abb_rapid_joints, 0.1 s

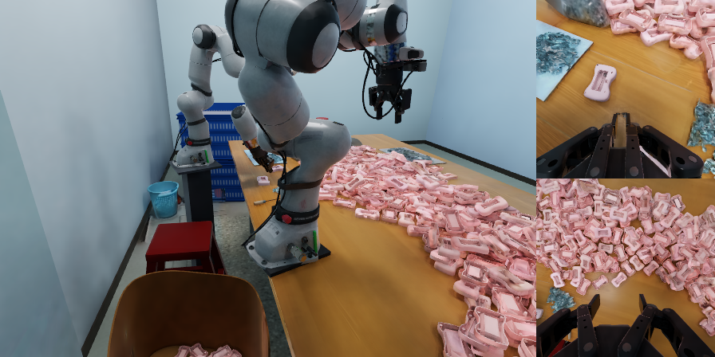R joints 33 -55 -23 -149 -22 106 23, 339 -469 359, 18 0 -98, -2 -100 0, 70. L joints -49 13 -20 -146 66 142 -141, 224 96 35, 50 11 -86, 22 -97 0, 17. Camera -464 -1113 527, 46 81 -36, 87 -49 0
T_ROB_R: MoveAbsJ [32.7,-54.6,-22.7,-149.3,-22.0,105.6,22.6], vmax, fine, tool0;
T_ROB_R: g_MoveTo 69.7;
T_ROB_L: MoveAbsJ [-48.5,13.0,-20.2,-145.7,66.3,142.3,-141.1], vmax, fine, tool0;
T_ROB_L: g_MoveTo 17.3;

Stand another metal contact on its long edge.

T_ROB_R: g_MoveTo 70.2;
T_ROB_L: MoveAbsJ [-48.9,17.0,-19.6,-143.5,67.9,142.7,-143.1], vmax, fine, tool0;
T_ROB_L: g_MoveTo 0.2;
